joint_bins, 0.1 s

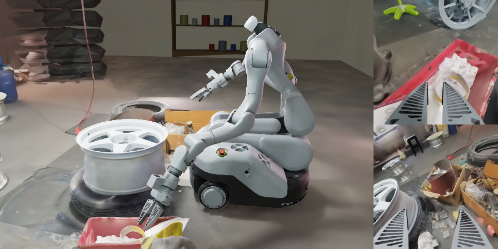R joints -100 7 29 -168 68 -63 -35, 350 -280 494, 78 -3 -63, -32 -87 -36, 119. L joints 47 6 -40 -79 -12 42 12, 453 667 210, 44 51 -74, 76 -65 0, 35. Camera 109 1775 1073, 14 -93 -34, -99 -15 0

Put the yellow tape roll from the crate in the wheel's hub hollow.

128 128 128 128 128 128 128 252 126 129 128 131 129 128 129 78
